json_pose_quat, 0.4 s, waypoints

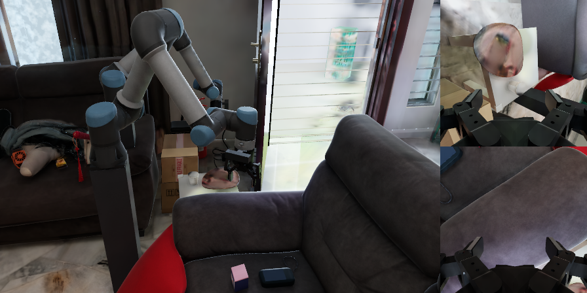R 521 -455 717, -5 -3 -100, -82 57 3, 85. L 548 350 609, -15 -70 -69, -14 -68 72, 85. Camera 238 -1575 1467, 15 88 -46, 98 -17 0
{"right": {"position": [0.521, -0.455, 0.717], "rotation": [0.030, 0.464, -0.886, -0.001], "gripper": 0.085}, "left": {"position": [0.548, 0.350, 0.609], "rotation": [0.389, 0.916, -0.092, -0.042], "gripper": 0.085}}

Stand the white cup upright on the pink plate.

{"right": {"position": [0.560, -0.342, 0.668], "rotation": [0.025, 0.636, -0.771, -0.002]}, "left": {"position": [0.549, 0.352, 0.612], "rotation": [0.387, 0.916, -0.092, -0.041]}}
